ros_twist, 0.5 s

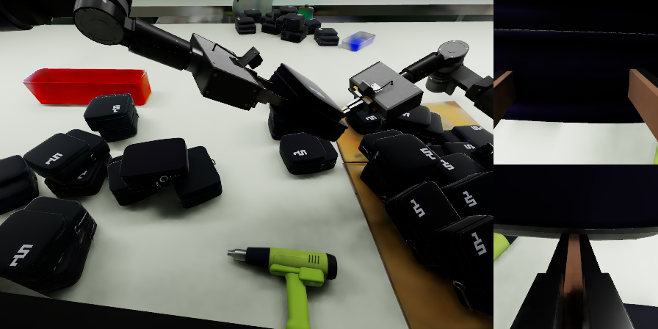R 630 -155 268, -36 83 -43, 91 42 5, 0. L 551 0 369, 39 -76 -51, -89 -45 0, 61. Base. Head 6 47. Camera 132 8 612, 68 8 -73, 11 -99 0

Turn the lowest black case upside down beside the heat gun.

right_twist: {linear: {x: 0.000, y: 0.000, z: 0.000}, angular: {x: 0.00, y: 0.00, z: 0.00}}
right_gripper: {position: 0.000}
left_twist: {linear: {x: 0.000, y: 0.000, z: 0.000}, angular: {x: 0.00, y: 0.00, z: 0.00}}
left_gripper: {position: 0.061}
cmd_vel: {linear: {x: 0.000, y: 0.000}, angular: {z: 0.040}}
head: {pan: 0.00, tilt: 0.00}
